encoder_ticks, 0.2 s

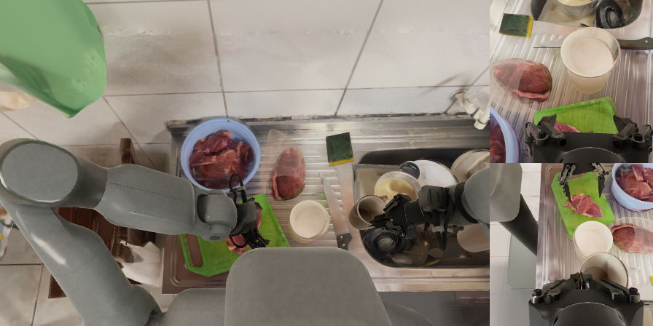R joints -19 -32 1 127 53 -19 -83, 232 -278 289, 1 39 -92, 100 -2 1, 4. L joints 109 69 -74 -135 -114 20 -13, 264 -38 139, 13 -44 -89, -98 -20 -4, 89. Camera 61 17 1166, 35 0 -94, -1 -100 0
1835,1680,2063,3488,2657,1832,1108,4,3292,2838,1206,514,747,2275,1897,89

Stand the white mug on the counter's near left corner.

1836,1680,2063,3488,2656,1832,1108,0,3416,2842,1078,543,800,2216,1853,89
